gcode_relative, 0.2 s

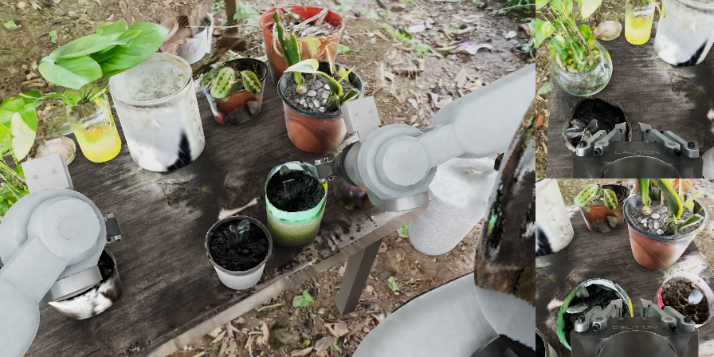R 467 -99 179, 62 -6 -79, -9 -100 0, 25. L 450 314 214, 53 1 -85, 3 -100 0, 17. Camera 5 201 863, 56 -22 -80, -37 -93 0

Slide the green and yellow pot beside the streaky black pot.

T1 G91 G1 X-0.2 Y-0.7 Z-2.5 A0.0 B0.0 C0.0 S24.0
T2 G91 G1 X0.0 Y0.0 Z0.0 A0.0 B0.0 C0.0 S17.6
